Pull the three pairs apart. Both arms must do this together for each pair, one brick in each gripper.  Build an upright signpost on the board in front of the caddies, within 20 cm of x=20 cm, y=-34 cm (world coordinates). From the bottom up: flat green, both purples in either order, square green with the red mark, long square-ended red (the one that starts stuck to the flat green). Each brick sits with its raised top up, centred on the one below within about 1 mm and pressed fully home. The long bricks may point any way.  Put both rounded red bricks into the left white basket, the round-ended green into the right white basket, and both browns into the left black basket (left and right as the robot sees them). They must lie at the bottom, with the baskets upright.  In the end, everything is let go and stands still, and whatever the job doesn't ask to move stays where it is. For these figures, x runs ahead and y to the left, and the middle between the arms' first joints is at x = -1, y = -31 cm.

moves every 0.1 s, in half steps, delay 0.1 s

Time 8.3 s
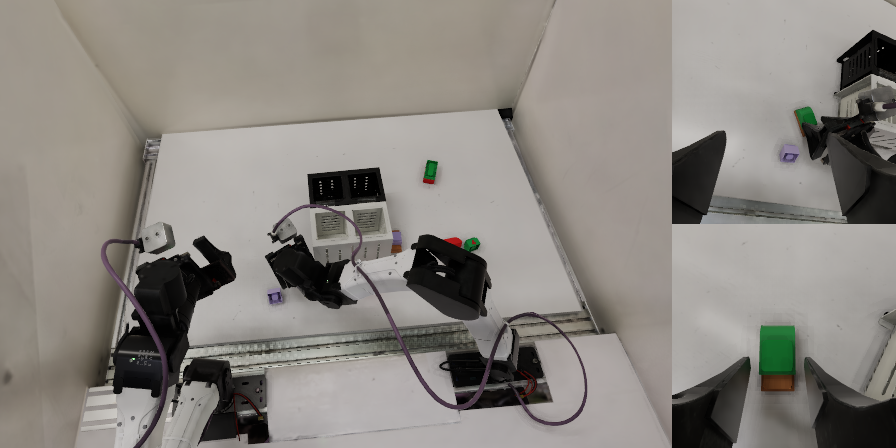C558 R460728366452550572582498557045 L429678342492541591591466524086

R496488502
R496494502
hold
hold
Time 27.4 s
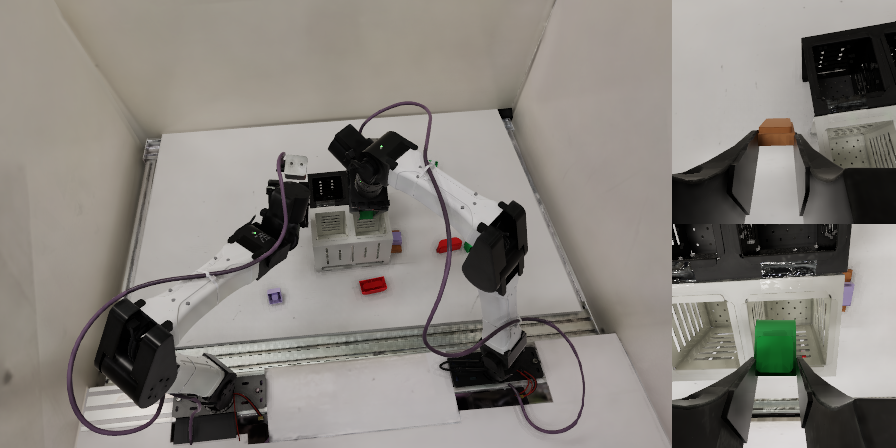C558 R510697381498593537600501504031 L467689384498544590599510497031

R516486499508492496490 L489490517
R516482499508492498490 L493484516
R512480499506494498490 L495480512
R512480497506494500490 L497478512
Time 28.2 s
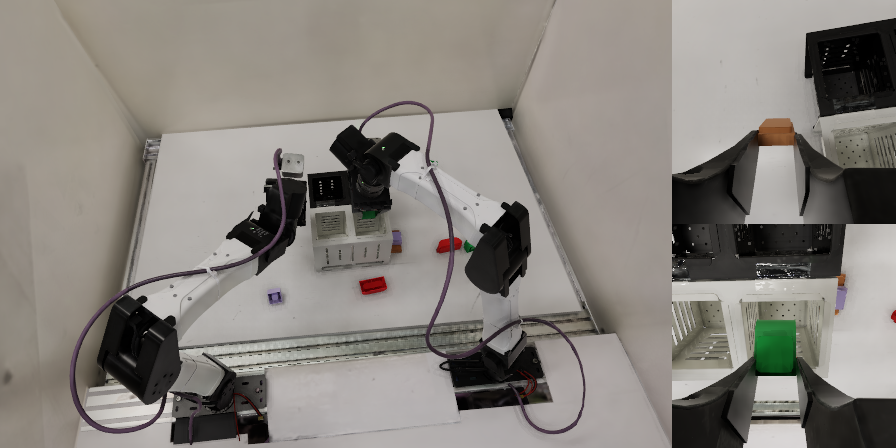C558 R511697381498592539600499507031 L466690386498547588600509497031

R504496500 L498486506
R500506500 L500496502
R498510500
R498508502
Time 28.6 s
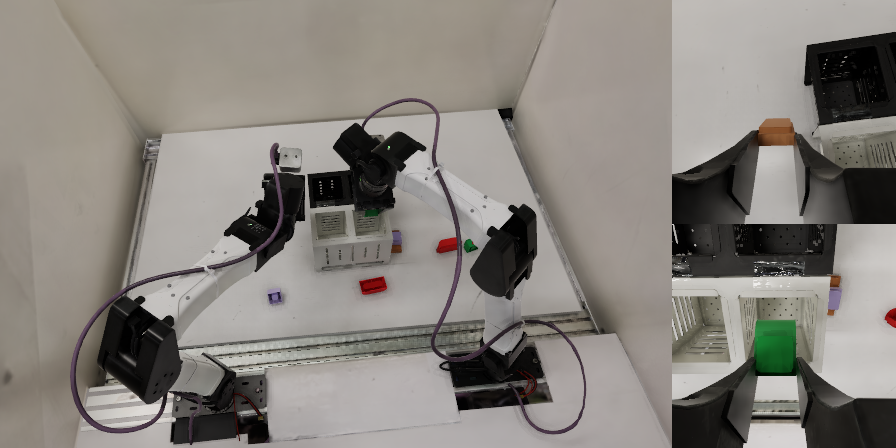C558 R512695381497591541600499508031 L466688387499545589600507498031

R498508502
R498508502
R498508502
R498506500
R498506500
R498506500
R500512500496500498490
R500518500494500498490
R500528498490500497490
R500536496486500497490
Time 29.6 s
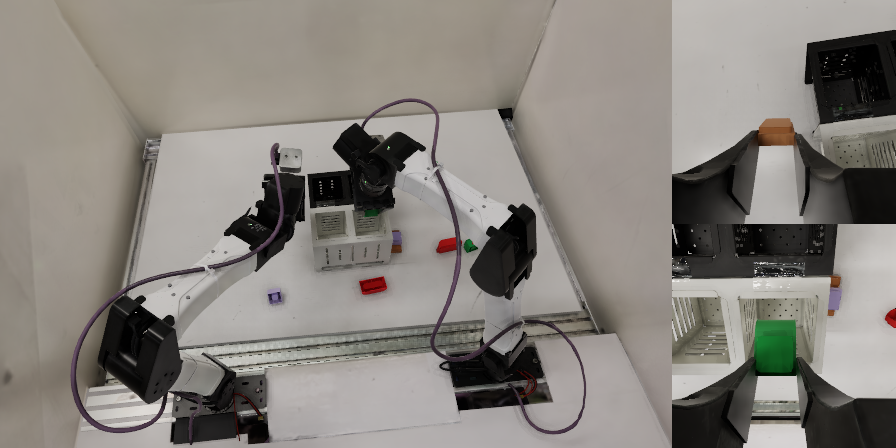C558 R512695381498591541600499508031 L466688387498546589600508498031

R498542494480500497490
R497548490478498499490
R497550486474498499490
R497546482474498501490
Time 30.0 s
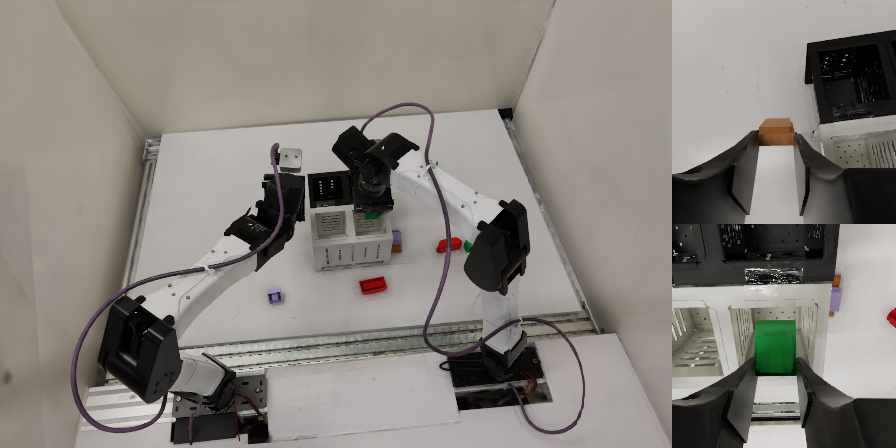C558 R513701382500593536600497507031 L466688387498546589600508498031

R497544480474498501490
R497544478474496501490
R499546476472496498490
R499548476472496498490
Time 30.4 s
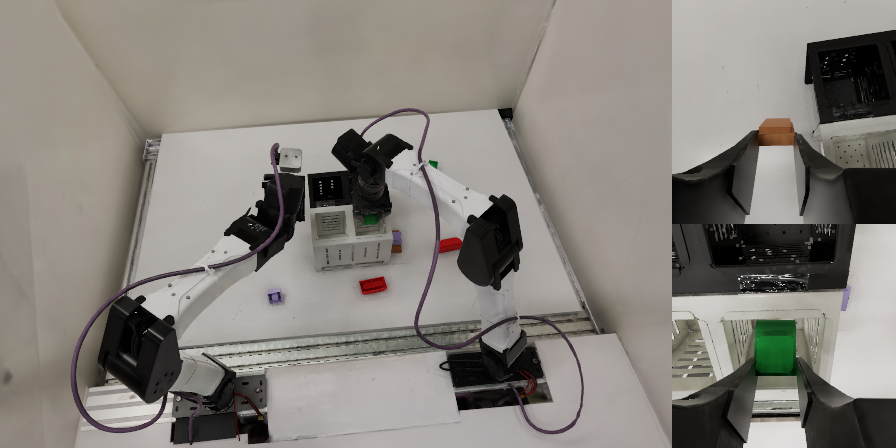C558 R512706382500596529600497507031 L466688387498546589600508498031

R501546476472496498490
R501540476474496499490
R501532476476496501490
R501520476480498501490
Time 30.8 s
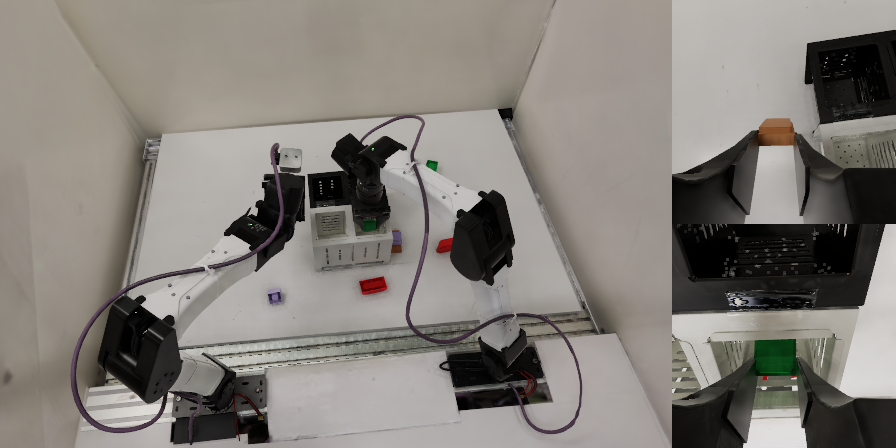C558 R513713381502598520600497507031 L466688387498546589600508498031

R499518478482498501490
R501520478482498499490
R499522478482498499490
R501526478480498499490
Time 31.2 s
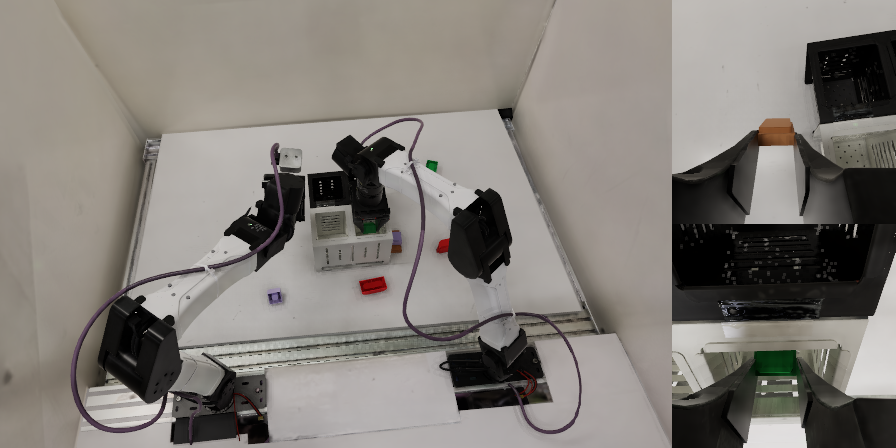C558 R513715381501599516600497507031 L466688387498546589600508498031

R501518480482498499490
R501510482486498501490
R501504482488498501490
R499500482490496501490
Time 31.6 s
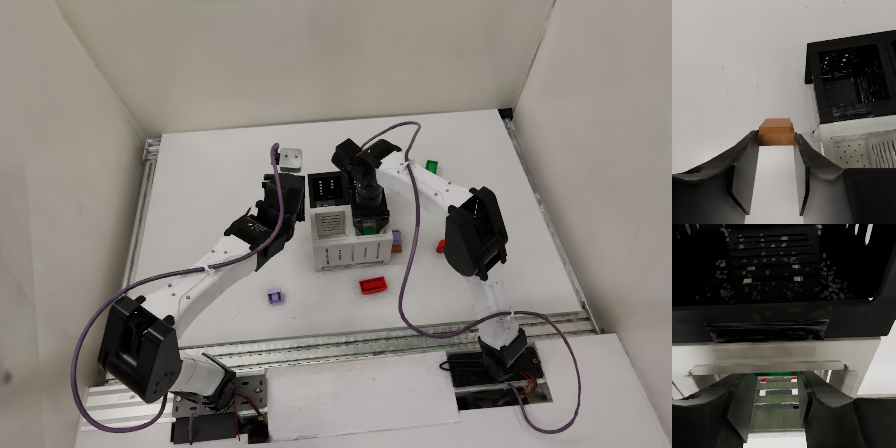C558 R513718380502599512600497507031 L466688387498546589600508498031

R499500484490496501490
R499500484490498501490
R501500486492498502490
R501500490494498500490
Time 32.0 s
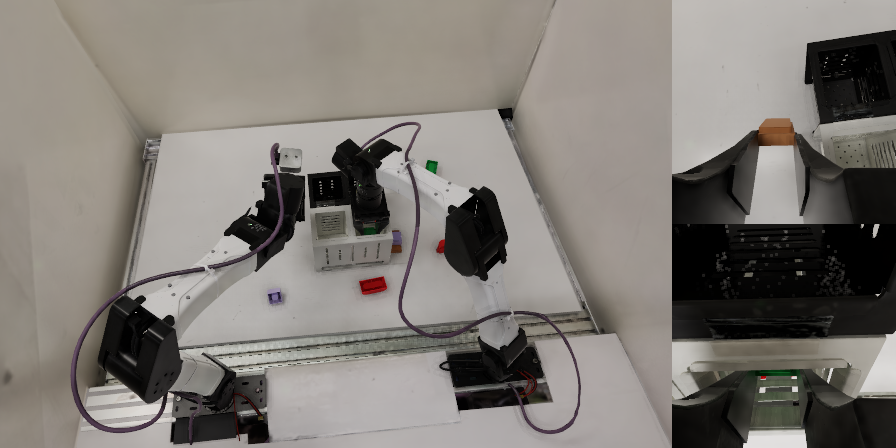C558 R513718379502599510600498508031 L466688387498546589600508498031

R500498496
hold
hold
R498498502
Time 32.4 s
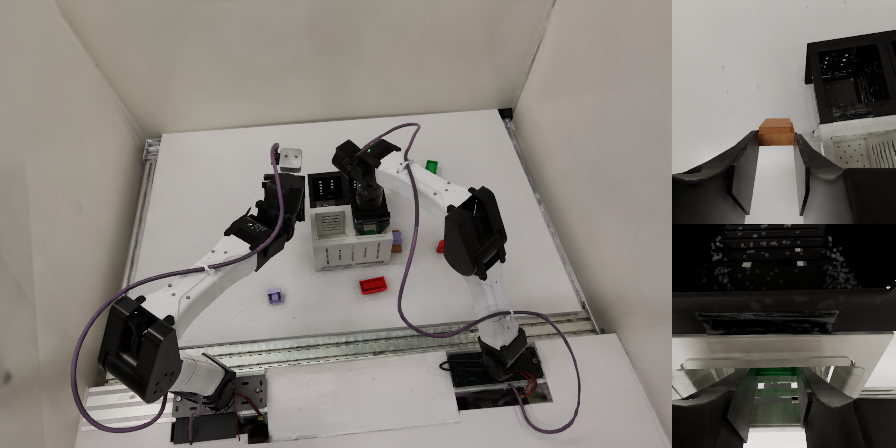C558 R513718378502600507600497509031 L466688387498546589600508498031

R498498502
hold
R498498502502502500514
R500498502502502500506
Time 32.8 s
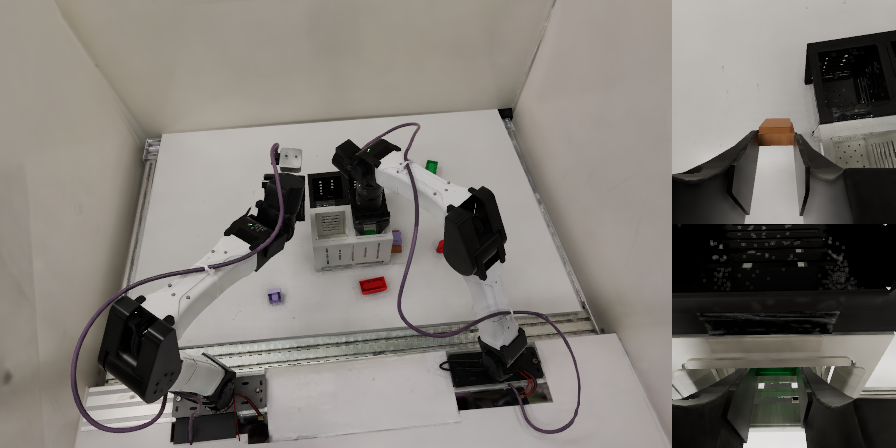C558 R513718378502600507600497509031 L466688387498546589600508498031

hold
hold
hold
hold
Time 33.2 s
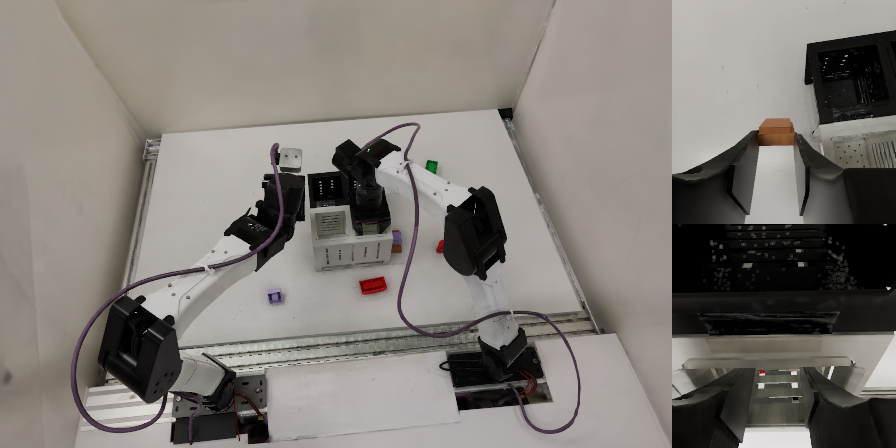C558 R513718378502600507600497509037 L466688387498546589600507498031

hold
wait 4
R498488504506500500500
R500478504510500501500
R498462506516500503500
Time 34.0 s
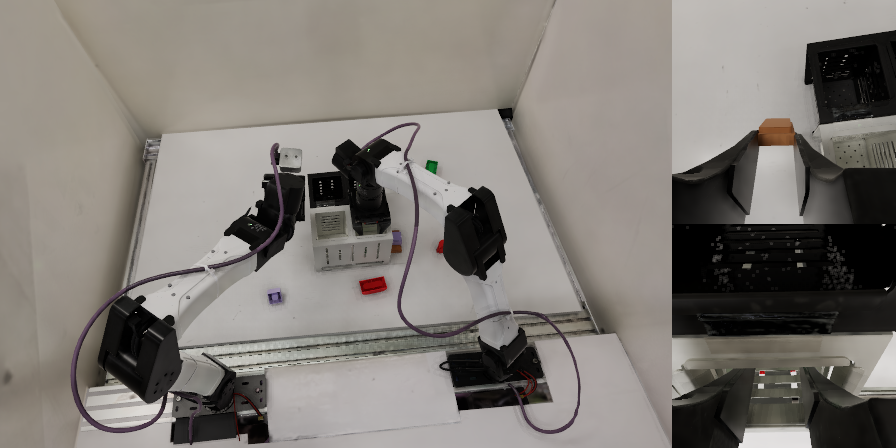C558 R513718378502600508600497509037 L466688387498546589600507498031

R499446510524500503500
R497418510534500506500
R495396510542500508500
R496400506540500506500
